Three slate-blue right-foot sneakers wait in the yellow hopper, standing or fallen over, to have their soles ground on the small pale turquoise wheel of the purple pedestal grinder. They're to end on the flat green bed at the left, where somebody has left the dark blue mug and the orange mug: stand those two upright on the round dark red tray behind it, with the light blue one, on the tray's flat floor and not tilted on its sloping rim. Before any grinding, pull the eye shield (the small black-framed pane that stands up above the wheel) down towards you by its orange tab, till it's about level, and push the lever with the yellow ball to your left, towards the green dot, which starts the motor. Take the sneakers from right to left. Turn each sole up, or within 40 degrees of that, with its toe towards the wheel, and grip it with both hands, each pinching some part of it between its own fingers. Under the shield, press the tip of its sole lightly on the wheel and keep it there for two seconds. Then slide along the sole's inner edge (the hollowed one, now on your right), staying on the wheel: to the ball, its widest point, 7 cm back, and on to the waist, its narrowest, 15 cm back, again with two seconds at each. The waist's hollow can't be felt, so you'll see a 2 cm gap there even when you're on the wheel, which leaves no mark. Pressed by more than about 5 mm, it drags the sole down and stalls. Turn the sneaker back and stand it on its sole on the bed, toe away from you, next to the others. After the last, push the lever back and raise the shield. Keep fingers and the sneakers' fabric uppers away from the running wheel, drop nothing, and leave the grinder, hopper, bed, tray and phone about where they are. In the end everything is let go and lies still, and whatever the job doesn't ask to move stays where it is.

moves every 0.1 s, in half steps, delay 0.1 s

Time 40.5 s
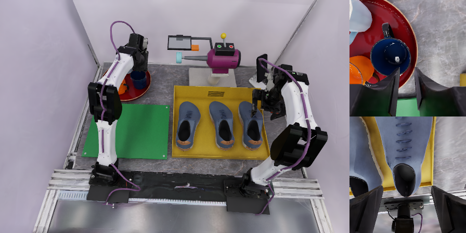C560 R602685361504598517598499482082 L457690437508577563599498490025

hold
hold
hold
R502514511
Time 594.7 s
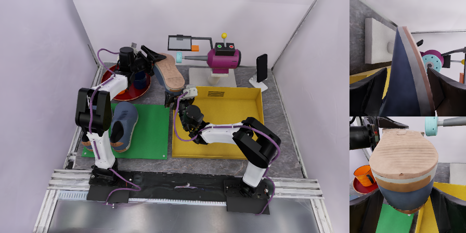C560 R502672391472489595594518530075 L487670431566521572527404503069

L500490496507504500490
L501492495505504501490
L501492495505504501490
L501494495504504500490
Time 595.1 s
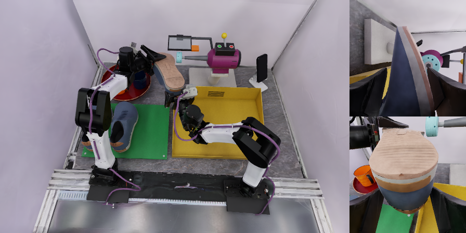C560 R502672391472488595594517530075 L487669431566520572527404502069

L501494495
L501496495
L501496495
L501498495
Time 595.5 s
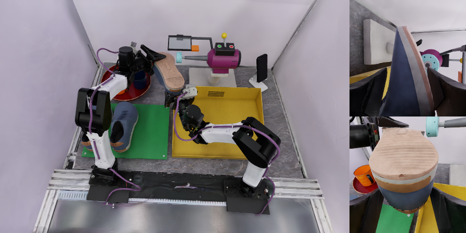C560 R502672391471488595594517530075 L487669431566519572527404501069

L502498496
L502500496
L502500496
L502500496
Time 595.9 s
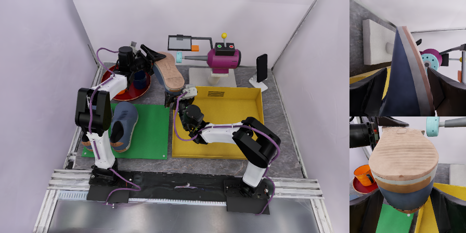C560 R502672391471488595594517531075 L487668431567519572527404500069

L502502496
L502502496
L502502496
L501502497
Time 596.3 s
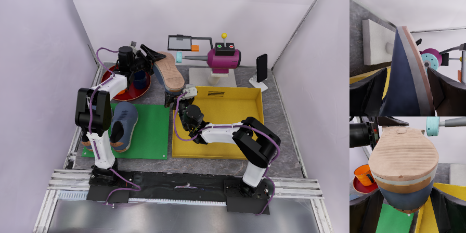C560 R502673391471489595594517531075 L487668431567518572527404499069

R502496499 L501502497
L501502497
R502496499 L501502497
R502496499 L501502497
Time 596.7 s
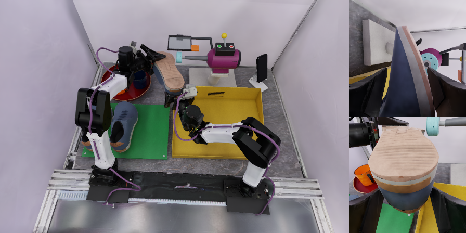C560 R502673391471489595594517531075 L487668431567518572527404499069

R502496499 L501502497
R502496499 L501502497
R502496499 L501502497
R502496499 L501504497
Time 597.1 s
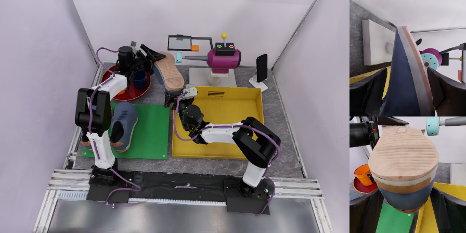C560 R502673391471489595594517531075 L487668431567518572527404499069

R502496499 L501502497
R500496504 L501504502
R501496509 L500504507
R498498513 L497504511
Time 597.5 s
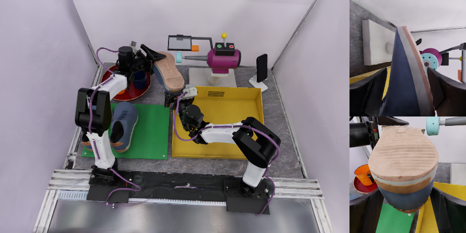C560 R501673391471489595594518531075 L487668431567518572527404499069

R497498518 L496506516
R497498523 L496506521
R495500526 L495508524
R496504528 L495514526
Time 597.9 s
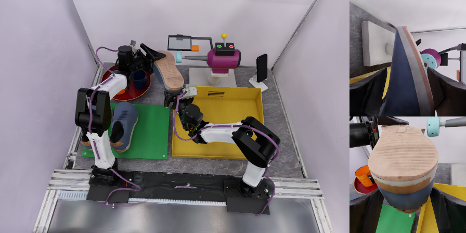C560 R501672391471488595594518531075 L486667432567517572527404498069

R496508528 L495522526493500500490
R497510530 L496526528493502500490
R498510529 L495526526491502501490
R497510530 L495526526491502501490
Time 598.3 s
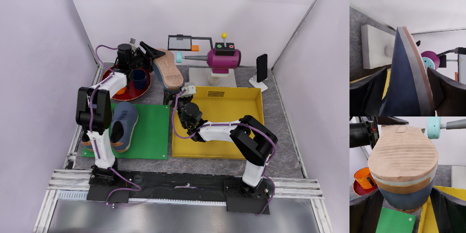C560 R500672394472487595594518530075 L486666434567517572527404497069

R498510529 L495524526491500501490
R498508529 L495524526493500500490
R498510529 L495526526493500500490
R498510529 L495526526493500500490
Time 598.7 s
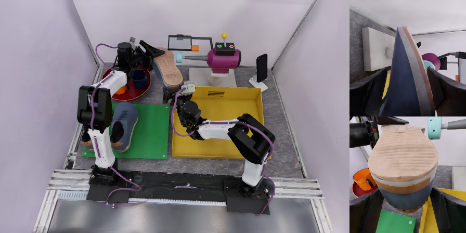C560 R500672396472487595594519530075 L485666436567517573528404497069

R497510530 L493526527493502500490
R498508524 L494524522493502500490
R501506521 L496524516492502498490
R502506515 L498524513490500499490
